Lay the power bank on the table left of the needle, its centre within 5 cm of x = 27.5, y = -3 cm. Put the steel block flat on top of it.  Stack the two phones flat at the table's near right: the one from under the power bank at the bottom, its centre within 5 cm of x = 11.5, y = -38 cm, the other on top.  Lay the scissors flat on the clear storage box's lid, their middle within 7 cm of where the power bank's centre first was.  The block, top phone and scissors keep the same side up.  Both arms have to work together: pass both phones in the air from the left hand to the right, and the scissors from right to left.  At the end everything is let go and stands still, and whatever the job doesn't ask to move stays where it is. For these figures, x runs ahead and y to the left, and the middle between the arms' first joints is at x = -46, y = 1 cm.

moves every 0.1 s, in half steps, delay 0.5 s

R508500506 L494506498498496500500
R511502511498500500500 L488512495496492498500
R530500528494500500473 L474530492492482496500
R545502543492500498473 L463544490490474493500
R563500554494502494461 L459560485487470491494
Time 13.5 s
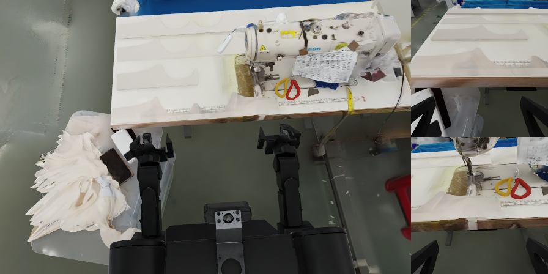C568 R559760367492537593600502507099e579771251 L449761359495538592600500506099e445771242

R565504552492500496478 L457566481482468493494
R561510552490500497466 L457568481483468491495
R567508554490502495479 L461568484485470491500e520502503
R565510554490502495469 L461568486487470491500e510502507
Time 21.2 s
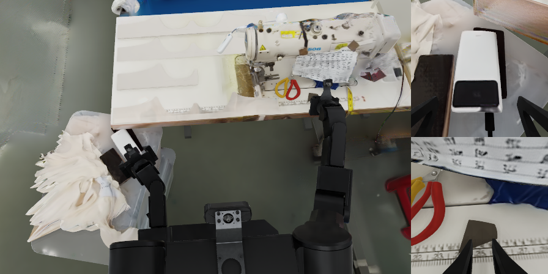C568 R606773405498567574600501502031e606752291 L424792351451561563579501561092e449772246

R477504509
R486504503
R486506501
R488506501
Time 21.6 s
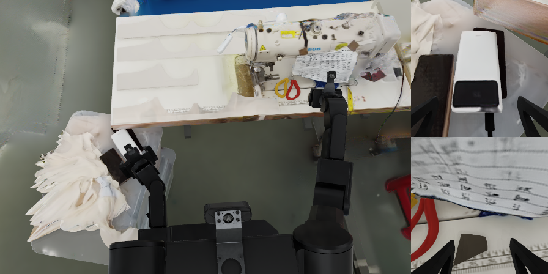C568 R608770408504570571600499496067e605749296 L424792351451561563579501561092e449772246

R486504501
R488504501
R492502500
hold
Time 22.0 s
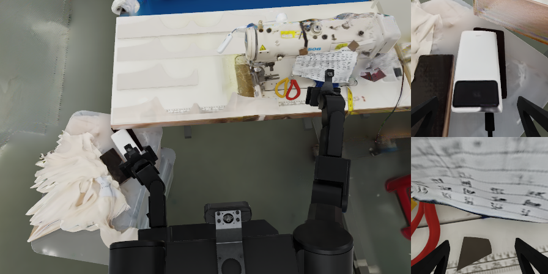C568 R607770409504572570600500495073e604749298 L424792351451561563579501561092e449772246

hold
hold
R496508496 L489506511
R493516492 L481512523500502500500
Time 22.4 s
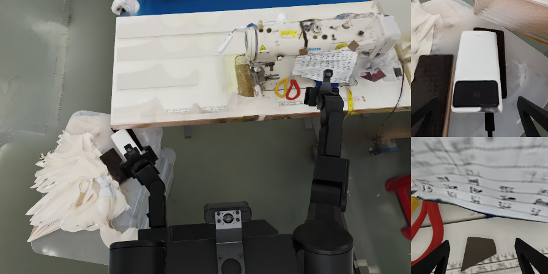C568 R606771409503572570600501495073e603749298 L424792351451561563579501561092e449772246

R492514494 L472516528500504500500
R495518492 L468520526
R500516494 L469522516
R500514494 L477524511
R500516494 L486518505
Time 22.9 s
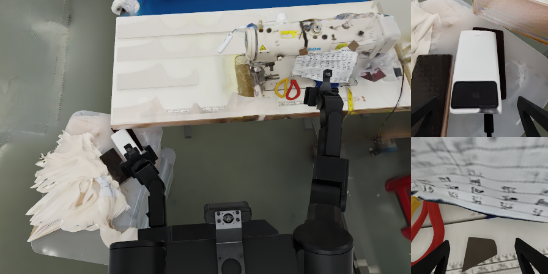C568 R605771409503571570600501495073e603749298 L424793352452561563580500560092e448772247

R500520494 L488516501
R500526494 L488506501500498500460
R500530492 L490502499500498500460
R499534490 L490500497500498502469
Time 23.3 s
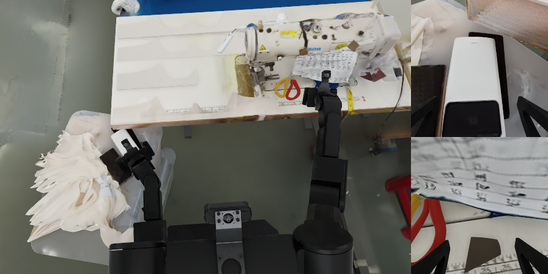C568 R605772409503571570600501495073e602750298 L420795358454560565581500558092e445771251

R499532492 L494500498500498500482
R499528492 L494500498500498500482
R500522492 L494500498500498500482
R499516492 L496490502
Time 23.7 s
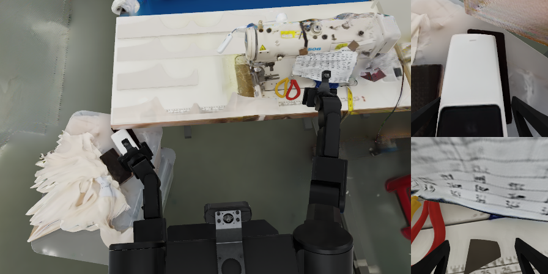C568 R605772410503570571600501495073e602750298 L420798359454561565581500558078e445771252

R499516492 L500478506
R499516492 L512472493502502502490
R499516492 L525468480504504502490
R498512494 L538466462506506500490
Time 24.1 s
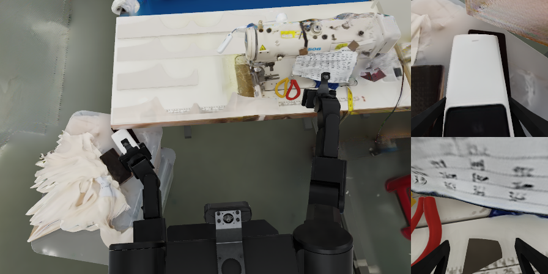C568 R605775410503570571600501495073e602750298 L419798359454561565581500558066e445771252

R500506498 L553470453508510500490
R500504500498500500460 L554454463508514500490
R500504500498500500460 L558438476510516499490
R498502500498498500461 L550410497512518501490
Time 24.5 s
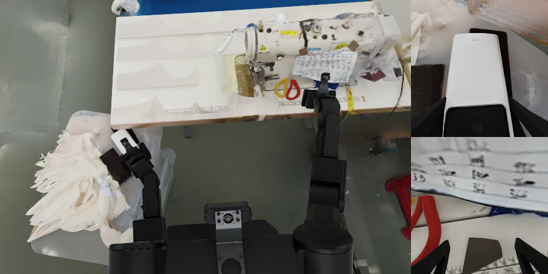C568 R605775409503571571600501495073e602751297 L419797358453563562581502559066e445771251

R498500500498498500480 L544394507512518501490
R500500500500500500481 L531408512514514501490
R502500500500500500481 L521406511514514503490
L523404509508518502490
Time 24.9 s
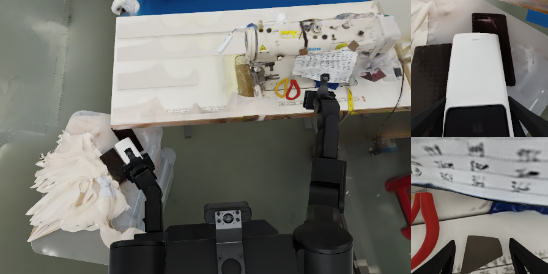C568 R605776409504571570600500494051e602751297 L425796347457564563584503554066e445771241

L525400514512516505490
L527392522516516505490
L537396524514520501490
L529416520514516501490
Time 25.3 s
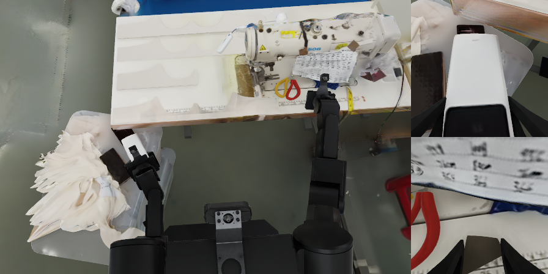C568 R605776409503571570600500495041e602751297 L432785346465565568589501546066e444771240

L532426526514516501490
L544438533508518500490
R502490502 L555446548510522501490
R502480504 L557452558512522501490
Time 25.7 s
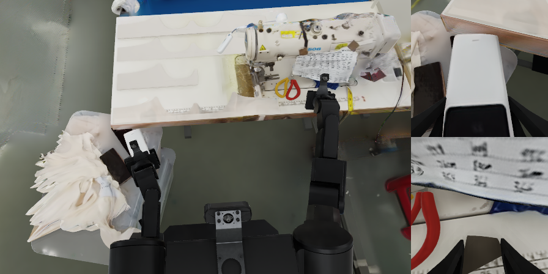C568 R605776409503571570600500495041e602751297 L436774347471565570593502537066e440770242

R502458504 L557474558508520500490
R502438506 L557488558504520500490
R490430501506498500490 L561490558504520500490
R482424499508496500490 L564486560504520498490
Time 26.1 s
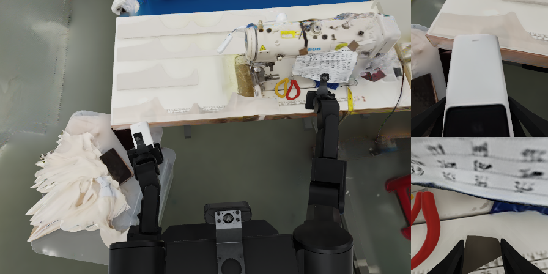C568 R605776409503571570600500495041e602751297 L442766352479564574596501527066e438769248

R460432498510490501490 L564486560504520498490
R442446496510488499490 L568484560504520496490
R428458494510486501490 L572486559504520496490
R413472489508482502490 L572484561506520496490
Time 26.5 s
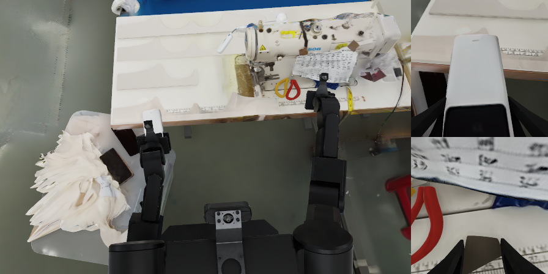C568 R604775407502575566600500496041e602750298 L451763363488562577599502514066e437768259

R411476488506482502490 L572484559504520496490
R416472491506484500490 L572484559504520498490
R416468495506484500490 L574482561504520496490
R414470495506484502490 L574482559504520496490
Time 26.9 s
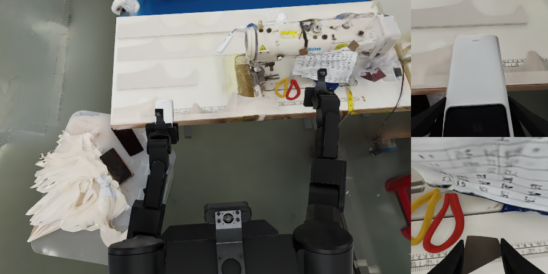C568 R598766406500574568600500501041e601751297 L459764374498563578600502501066e437767269

R416474497506484502490 L574482559504520496490
R416474499506484502490 L574484559504520496490
R418474501506484500490 L576484559504522496490
R418470505508484500490 L576482559504522496490
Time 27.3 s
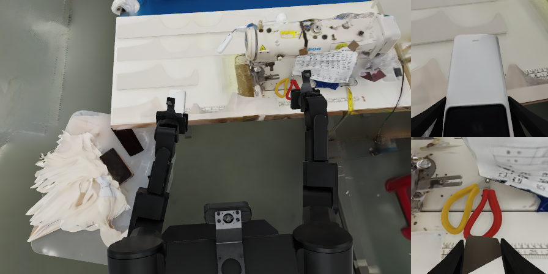C568 R583765404492574567599500511041e597753297 L469764384507563578599502489066e439764280

R417470507508484500490 L574482559504520498490
R419468511508484502490 L577480557504520498490
R437464514508488502490 L579482557504520496490
R459466513508492502490 L577482557502520496490
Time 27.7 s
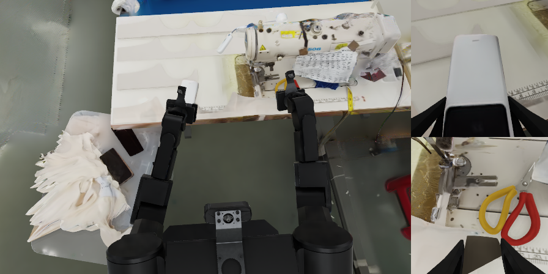C568 R570764403486574566598501520041e593755298 L478764394516563576598501479066e442760289

R471470512506494500490 L571492557502516498490
R471474510506496500490 L567500556504512498490
R475472510506496502490 L552498533502508498490
R479474509506496502490 L545504525
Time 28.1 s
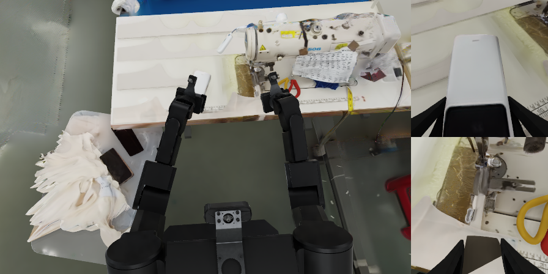C568 R554765402478574564595501532041e587756300 L489765406527562574594501465066e445753301

R483476511 L542502529504506498490
R481476511 L546498533504506500490e522458539
R481476511 L543486525504504498490
R481476511504496502490 L541486519504506498490
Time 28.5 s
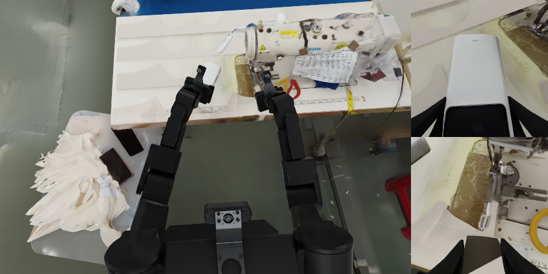C568 R549763402476574563594500535041e585755302 L496766416533561572591501458066e448746311

R485476511 L537488516504504498490
R485474511506498502490 L537490514
R483474509506498502490 L538490508504504498490
R481476509 L536494504504506498490
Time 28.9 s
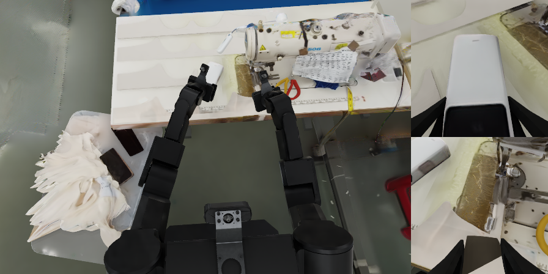C568 R546763402475573563593501537041e584755302 L499772421533563570590500457066e451741316

R479476509506496502490 L534498504504506500490
R481476511506496502490 L532500502
R487476509 L532504500
R491476509 L532508498e509486511
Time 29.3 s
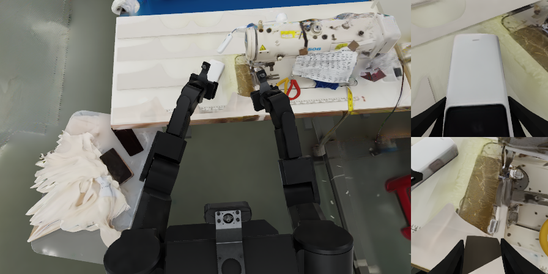C568 R545763403474573563593500538041e583755303 L500773424533562571591500458066e452737319

R491476509 L530508494e507488508
R491476509 L525508492500506504490
R491476509 L516506493
R494480508 L516506493
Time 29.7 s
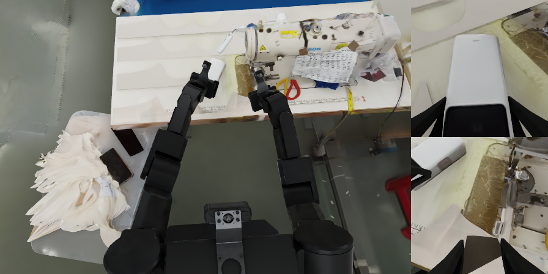C568 R543763403473573562592500539041e583755303 L501773426534561572590500457066e453736320

R496486504 L516506493
R500492502 L516506493
R500494500 L512506493
L512504495
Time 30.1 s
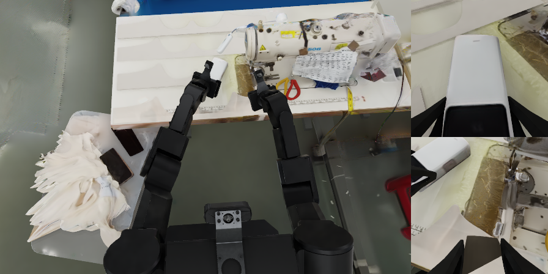C568 R542762403473573563592500540041e582755304 L503773426534560572590500457066e454734322

L510500497
L510500497
L510500497
L510500497
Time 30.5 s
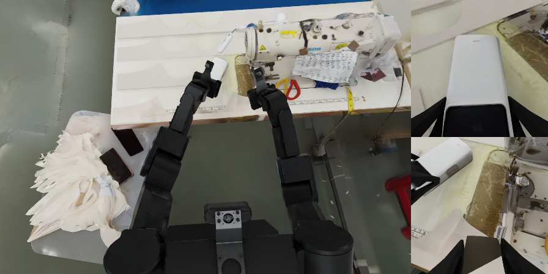C568 R541761404472572563592500540041e582754305 L503773426534560572590501456066e454734322

L508500497
L506500498
hold
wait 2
L500498500500500498524
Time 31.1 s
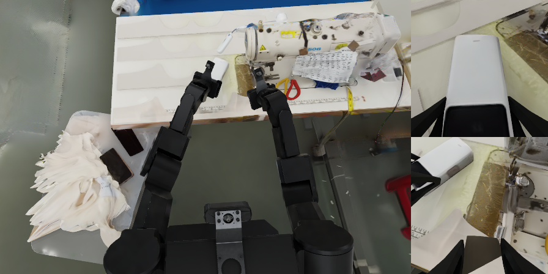C568 R541761404472572563592500540041e582754305 L504773426535560572590501456066e454734322

L500496500500500498524
L498496502500498500521
L494492504
L490484495
L487474489
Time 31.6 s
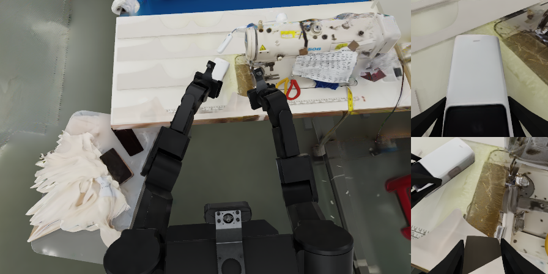C568 R541761404472572563592500540041e582754305 L505773426535560572590501455068e454734322

L474454474
L458440465
L453444481508496499500
L445450481506490498500
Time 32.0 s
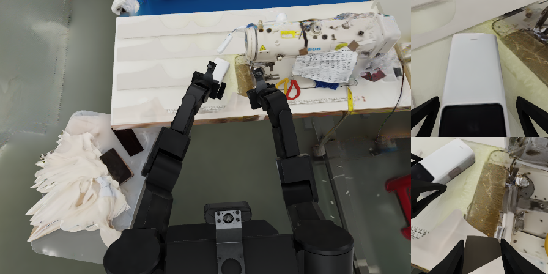C568 R541761404472572563592500540041e582754305 L506773425535561571589500455089e454735321

L440458466502486500500
R496502504 L427468455502482498500e449536453
R492502505 L419484455500478500500e451534451
R477502511498502500490 L419488457502478504500
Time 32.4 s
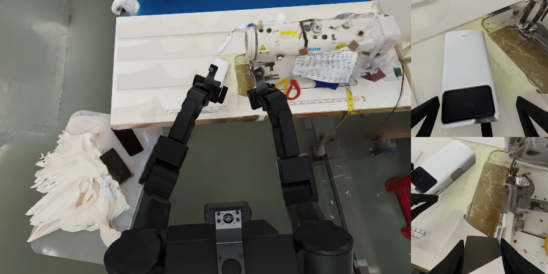C568 R541761404472572563592500540041e582754305 L506769417536562569589500454090e451741316

R471506516498504498490 L427484455502478502500
R461508518498504498490 L425486453500478500500
R459518517 L417484457500476502500
R461520516494502500490 L415486457500476502500
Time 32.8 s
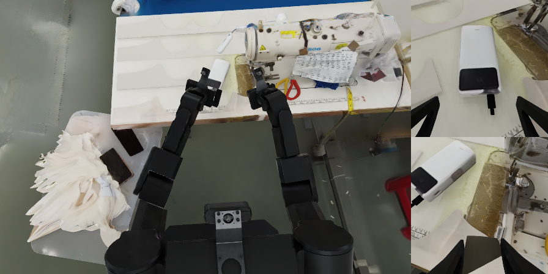C568 R541760404472572564592501540041e581754305 L498765410530564571593497463090e446747309

R463518518494504498490 L421486455502476502500
R463516520 L419488455500476504496
R459518517496502498490 L421488453500478502500
R469520514 L419484455500476502500
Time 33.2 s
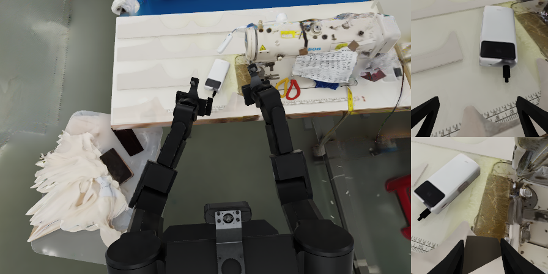C568 R535758407473570566593500537041e576753308 L488765399520567572597497476090e441754299

R475520508 L417488453500476504500
R483518509496502498490 L421488453500476504500
R485516509 L419488451500476504500
R479516509496502498490e495488514 L421488451500476502500
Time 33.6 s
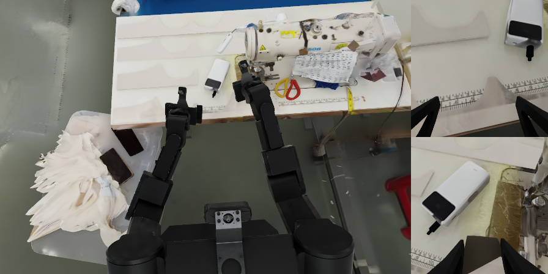C568 R528758411475571566594501535041e571751312 L478766390509569571599497490087e438758291

R479516509e497486516 L419488451500476502500
R482518507 L419488451498476504500
R485518509496502498490 L419488451498476506500
R480518507 L421488455500478504500
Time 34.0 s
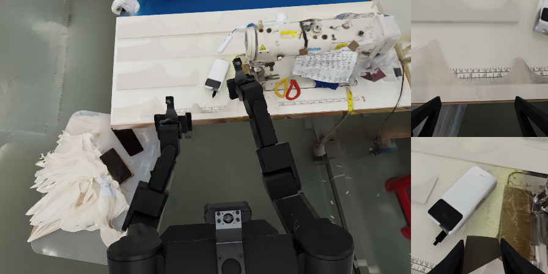C568 R523758413475571566594501534041e567750314 L467767380498572569600497505086e435761282

R478516507496502498490 L423492455500478504500
R490514503 L422500459500476504495
R498518500e511492509 L428506465500478504495
R504518498e518492507 L430516474500480504500
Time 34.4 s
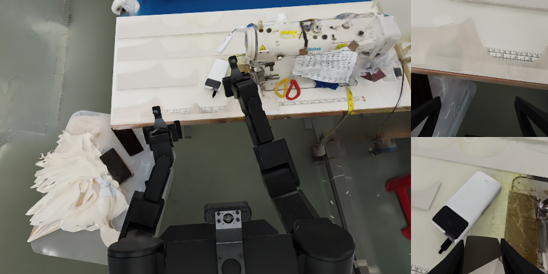C568 R519758416476571567594501533041e565747317 L456768369488575565598498520086e432763274

R510516501496498494490 L429522480500482506500
R528516506496502494490 L431534488500484506500
R530518506496504496490 L432548492498484504500
R520516501 L430562496496482504500
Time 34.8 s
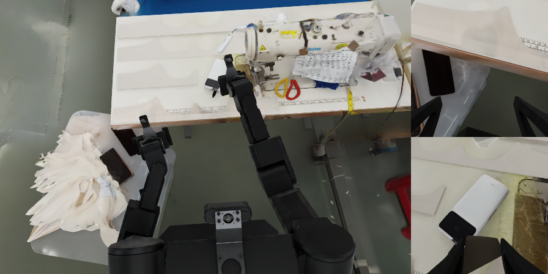C568 R515758417476571567595502531041e562746318 L445769361480577561594498533082e430765267

R506510498 L436562500496484504500
R502506498 L452544501496488504500
R502506498e514496503 L458536499496490504500
R502506498e514494505 L460532501498492502500
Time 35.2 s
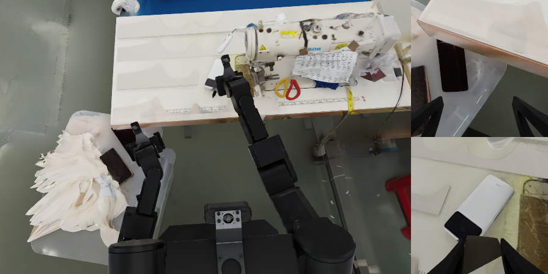C568 R514758416476571566595501533041e563745319 L438775358474576560591498542081e429766262

R504502500 L462534500498492502500
R500496502 L466528500498492502500
R496494502 L472524498498492502500
R496494502 L476518500498494502500
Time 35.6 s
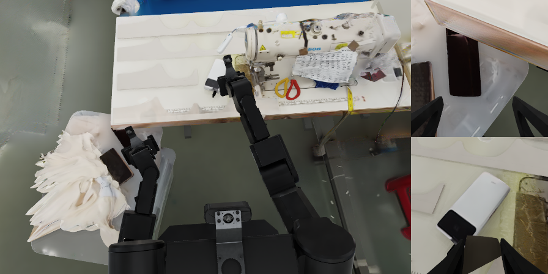C568 R515759417477572566595501532041e564745319 L430784359469576557588499548081e429766260

R496496502 L478516501
L476514502500494500500
L476514500500492500500e508502500
L478514501498494500500
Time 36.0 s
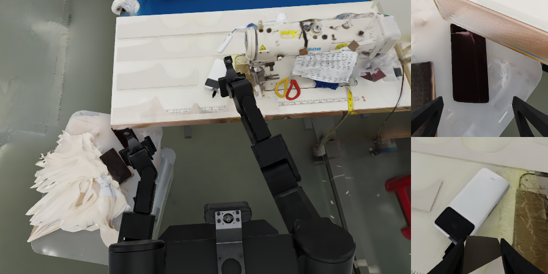C568 R516761416478573565595501532041e566745319 L426789359467576556586500551081e429766259

Re510494505 L482508501
Re510494505 L480502501
R508500502 L482498501
R508500502 L482498501
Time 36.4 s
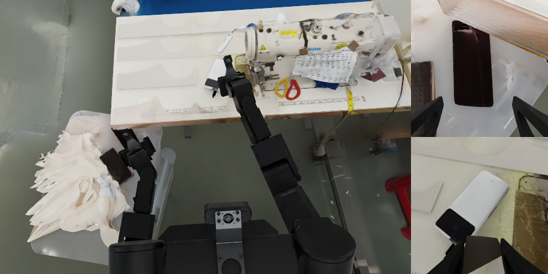C568 R516760417478572566595500532041e566744320 L425792359466576555585500552081e430766259

R506500500 L482498501
L482498501
L486496501
L490496501
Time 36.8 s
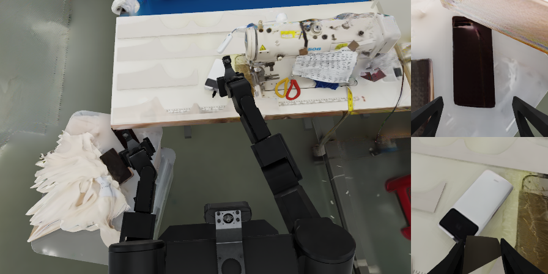C568 R515760416477572565595501532041e566744320 L425794359467577554585500552081e431767259

L492498501
L494500500
L496500500
hold
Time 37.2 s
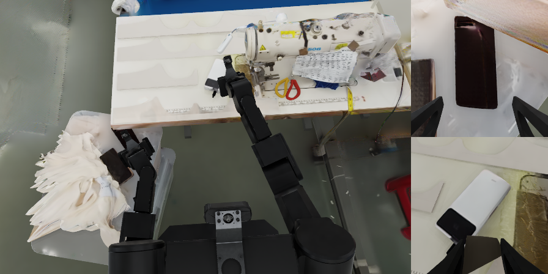C568 R516760416477572565595501532040e567743320 L424794359466577554585500553081e431767259

hold
R494502504 L491510509
R490502507 L485522519
R477504515 L480532525500498500500
